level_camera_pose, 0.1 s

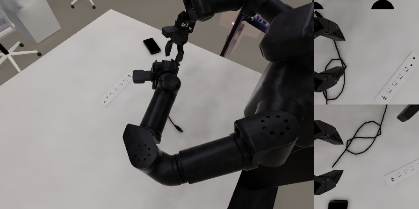R 84 715 742, -21 97 -13, -55 -1 83, 73. L -8 717 488, -10 99 10, -1 -11 99, 74. Camera 821, 0 86 52, 100 0 0
R521679436479597487445499583073 L498679372490599510499489599074

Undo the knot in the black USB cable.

R516683428485598485427499568065 L506684375498600508470492595065
